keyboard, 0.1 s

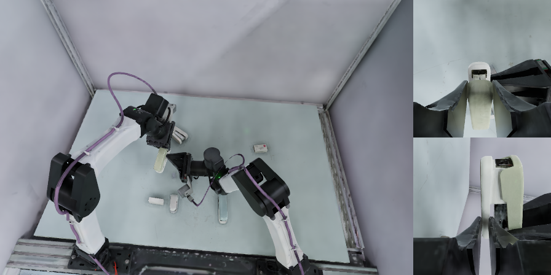R -122 840 446, -99 11 8, -12 -99 -11, 9. L -137 803 478, 21 91 35, 95 -11 -28, 28. Camera 938, 2 84 54, 100 -2 0

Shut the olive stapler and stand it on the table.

R> z12 L> x10
